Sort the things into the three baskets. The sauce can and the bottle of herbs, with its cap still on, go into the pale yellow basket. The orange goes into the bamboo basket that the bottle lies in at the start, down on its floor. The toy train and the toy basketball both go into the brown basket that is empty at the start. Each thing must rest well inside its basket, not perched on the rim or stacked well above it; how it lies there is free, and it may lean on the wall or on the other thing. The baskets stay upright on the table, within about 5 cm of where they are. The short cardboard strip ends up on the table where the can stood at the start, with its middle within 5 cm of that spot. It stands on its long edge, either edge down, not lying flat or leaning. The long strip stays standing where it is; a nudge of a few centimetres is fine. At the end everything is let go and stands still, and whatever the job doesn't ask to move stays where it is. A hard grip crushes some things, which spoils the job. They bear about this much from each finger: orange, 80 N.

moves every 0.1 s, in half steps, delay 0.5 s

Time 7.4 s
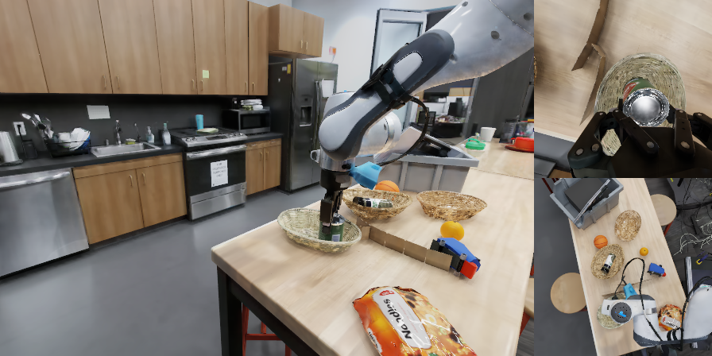C519 R546589404500600500454500411068e603466316

R501498496
R501498496
R501498496
R501498496
R501498496
R501498496
R501500496
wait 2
R499500498500498500515
R499500498500498500515
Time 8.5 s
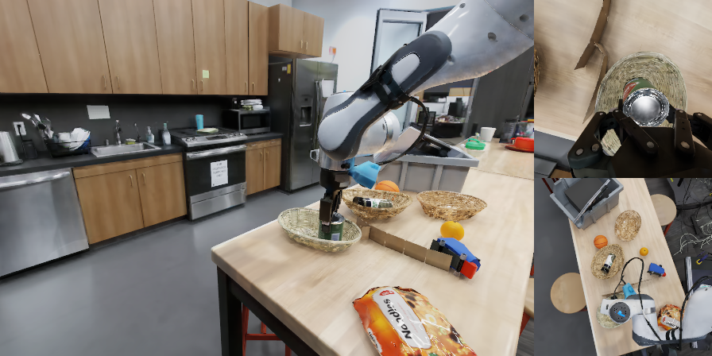C519 R546589405500600500454500411068e603467317

R499500498500498500515
R499498498500500500508
hold
hold
hold
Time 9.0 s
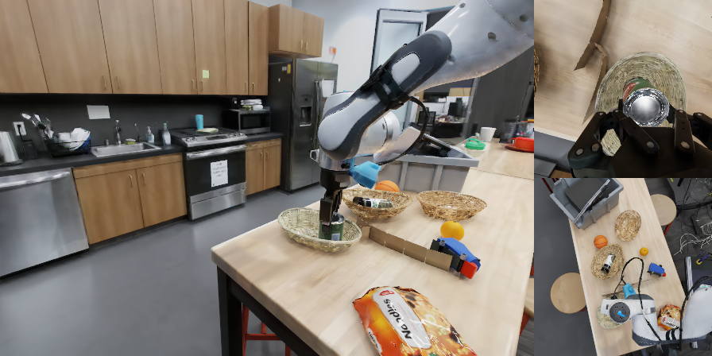C519 R546589405500600500454500411071e603467317

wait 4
R500478500
R500456500
R509422507500496500500
R520394516500494500500
R560406551500480500489
R600428586501470502489
R630464614500462500492
R641492627498458501500
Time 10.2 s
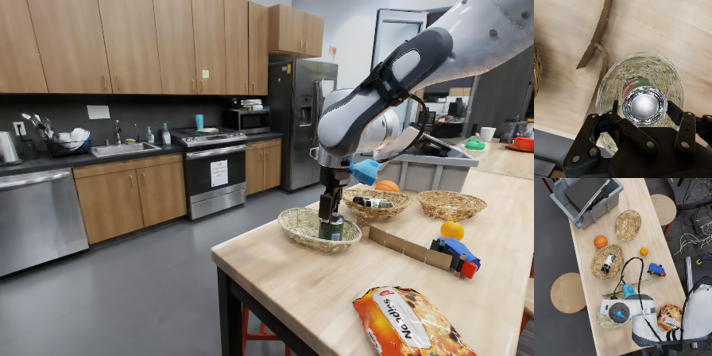C519 R546586405501600500454500411083e603466316

R636508631498456501500
R624516633496454501500
R610524627496458501500
R598528623497460503500
R580540608495464504500
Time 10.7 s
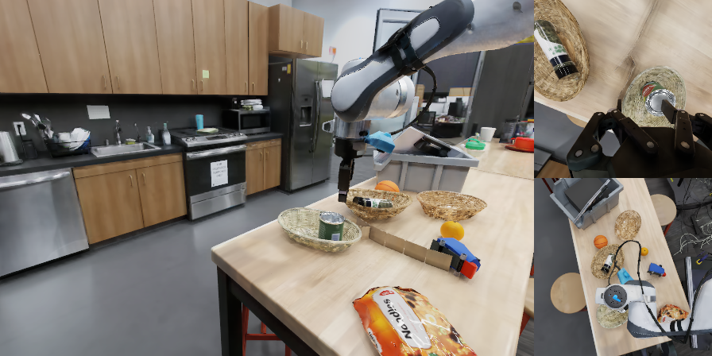C519 R560571417501600501466502406072e607465314

R567548595496468506500
R551554580496472506500
R540556567498476505500
R527550552498482507500
R517542543498488507500
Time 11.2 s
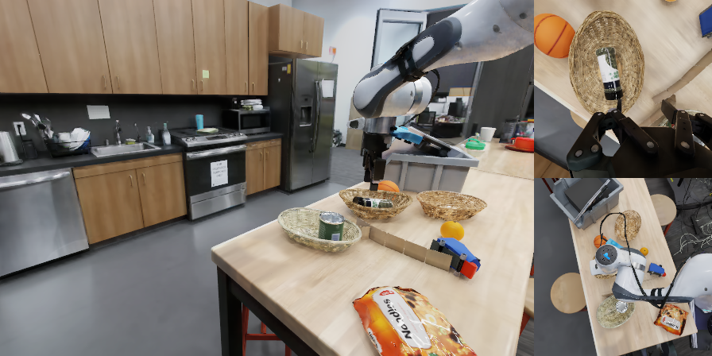C519 R585571438503600502490502400072e609469325

R505530532500494506500
R498520524500496506500
R494512519501496508500
R494510515501496508500
R496510512501498508500
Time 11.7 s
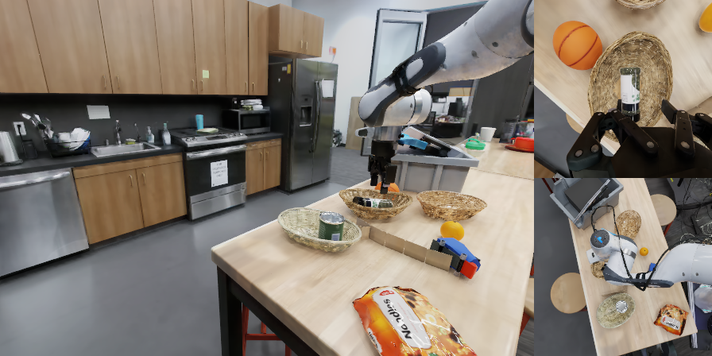C519 R596579449503600500505500400072e609475336

R495510510500498506500
R497510510
R499508509
R500506506
R499502504
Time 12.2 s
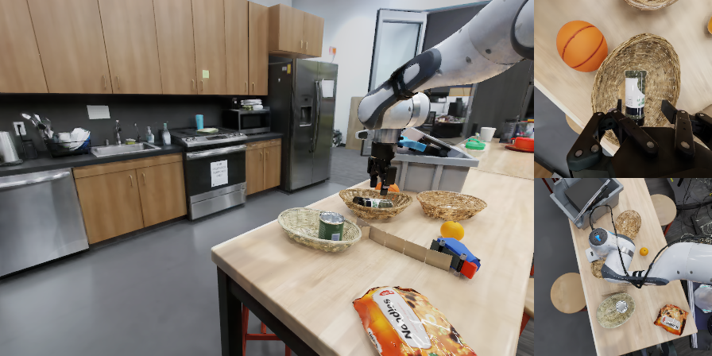C519 R597581451503600500506500400072e609477339

hold
hold
hold
hold
hold
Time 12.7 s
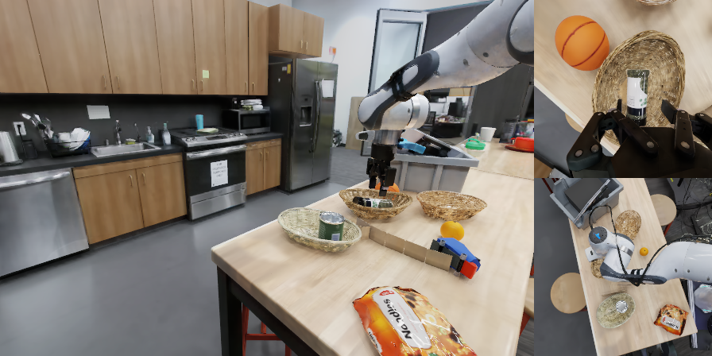C519 R597582452500600499507499400072e609478340

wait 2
R492512496500498500500
R486526496
R486542496500496500500
R486558496
R492560496
R495558498
R497548497
R496538495
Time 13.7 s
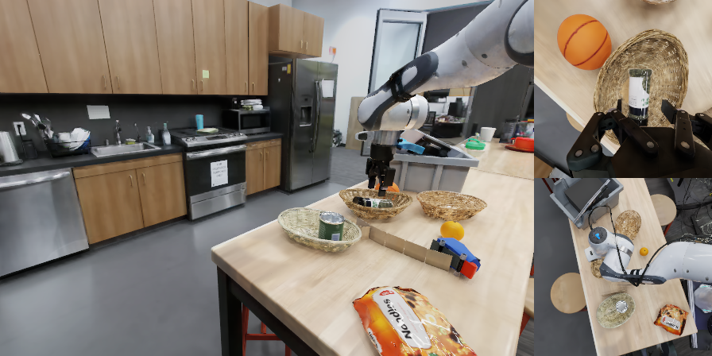C519 R596583453500600500508500400072e609479341

R496528495
R495522493
R495514493501498502460
R495508493501498502460
R495504493501498502460
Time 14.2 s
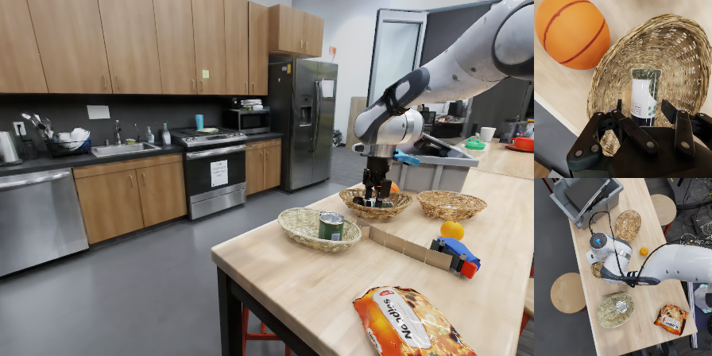C519 R595593454501600500509500400072e608482344

R495504493500500500460
R495504493500500500460
R497504492500500500460
R497504492500500500460
R497504492
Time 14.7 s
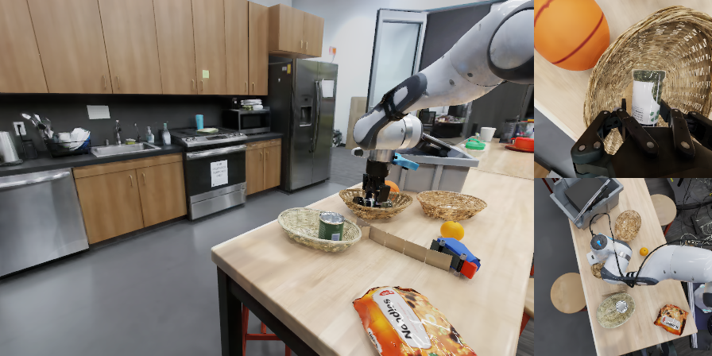C519 R595596454501600500509500400054e608483345

R497504492
R497504492
R497504492
R497484492
R497466492
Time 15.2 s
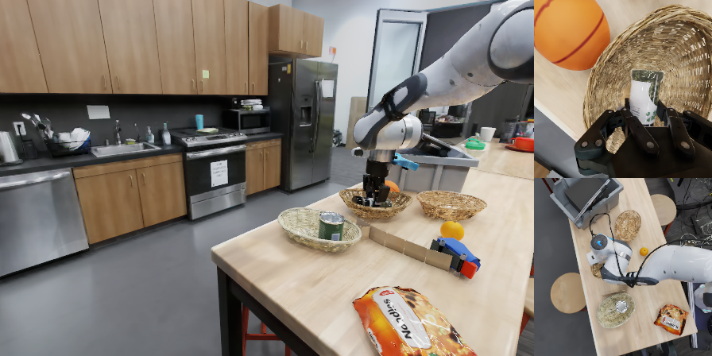C519 R595596454500600501509501400048e608482345

R497432491
R497398491
R474366475497500499490
R451348462
R412378442497498497490
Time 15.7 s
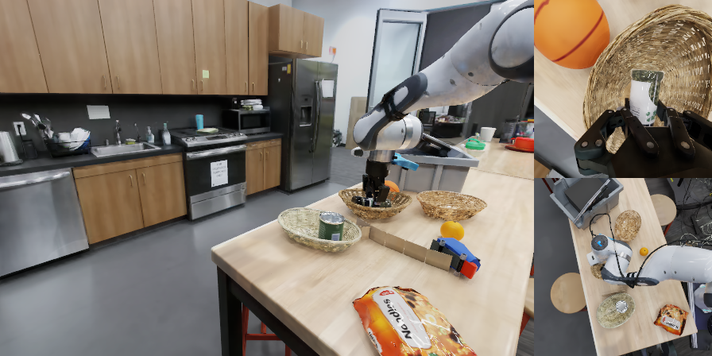C519 R594596454500600501509501400048e608482344

R385414426
R370454412498498494490
R368480406497498492490
R372488407497500492490
R376486412499500492490
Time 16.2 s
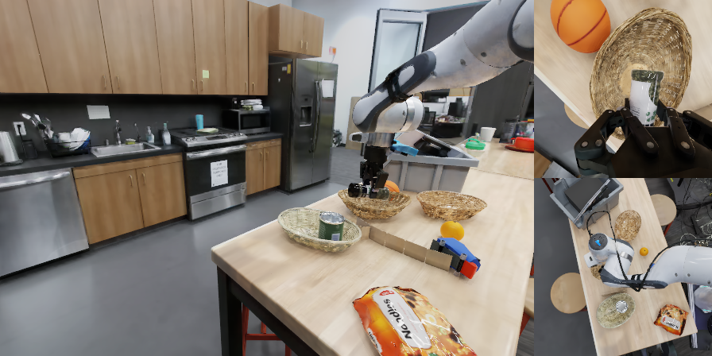C519 R588581451498600501511502401048e608477338

R383482420502500493490
R388480427504500492490
R401492439504502494490
R412504448506502494490
R443528471506502494490
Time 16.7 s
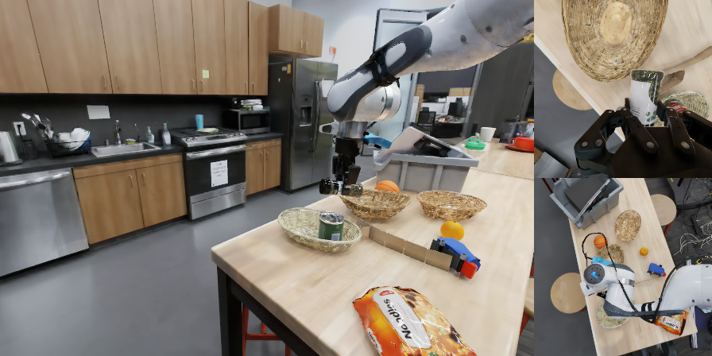C519 R558575434497600499515499401048e603472329

R468548488506504494490
R494556506505504496490
R506560517503504497490
R511550519502504495490
R510534522502504495490
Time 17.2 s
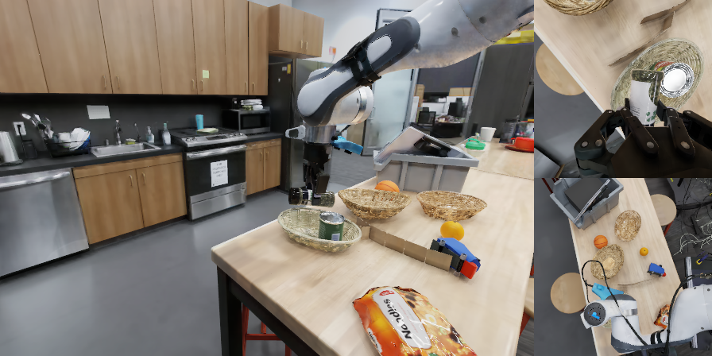C519 R534577418498600498518498402048e599471326

R510514522505504496490
R509498525505504496490
R508494523505504496490
R508492523505504496490
R508492523505504496490
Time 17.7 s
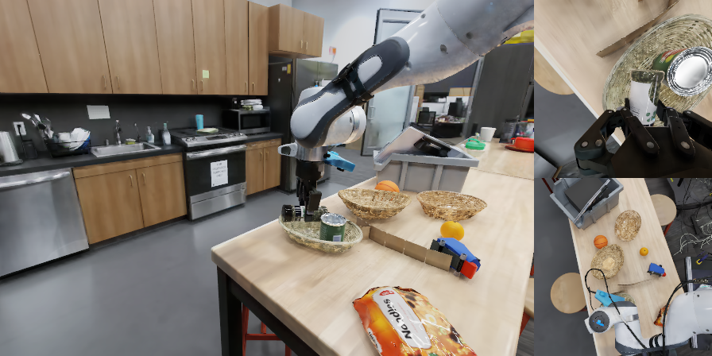C519 R531587415498600498518498402048e596473327

R508492523505504496490
R507492521505504496490
R506492517
R500494513
R498496507
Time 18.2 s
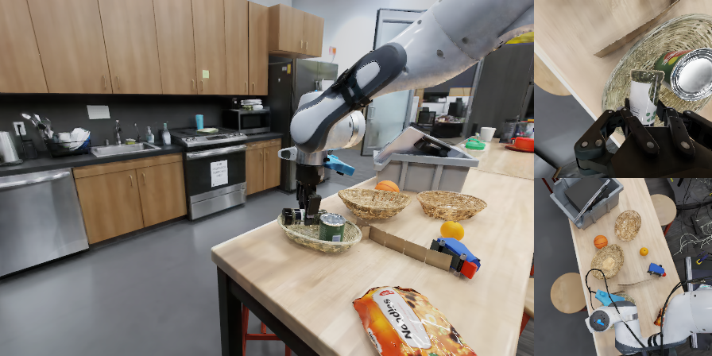C519 R531589415498600498518499402048e596474328

R497498503
hold
hold
R499502496
hold
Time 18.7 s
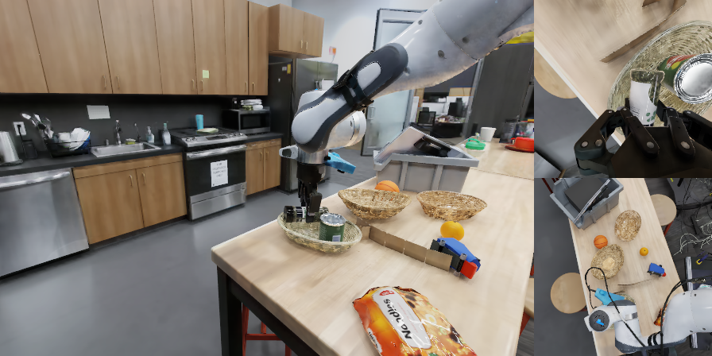C519 R532588418500600501516501401048e596474328

hold
hold
hold
hold
hold
